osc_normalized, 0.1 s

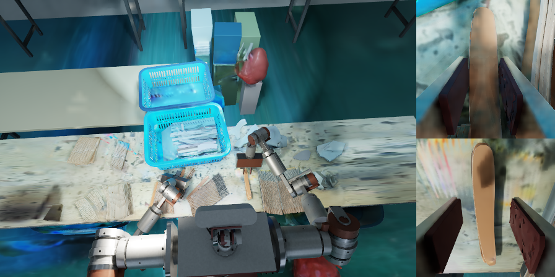R 453 -205 57, -21 1 -98, -4 -100 0, 37. L 459 207 16, 50 -19 -85, -35 -94 0, 23. Camera -82 42 1402, 51 -1 -86, -6 -100 -2

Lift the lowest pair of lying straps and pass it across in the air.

[0.000, 0.000, 0.000, 0.000, 0.000, 0.000, 0.15, -0.001, 0.005, -0.001, 0.000, 0.000, 0.000, 0.60]
